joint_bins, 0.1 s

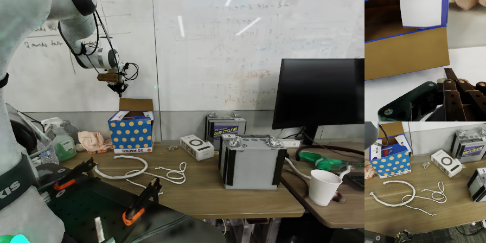R joints 44 58 -11 -61 12 143 8, 699 531 354, 33 25 -91, -41 91 10, 0. Camera -10 -283 492, 85 43 -31, 44 -90 -1

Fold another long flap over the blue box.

128 130 128 128 128 130 128 0
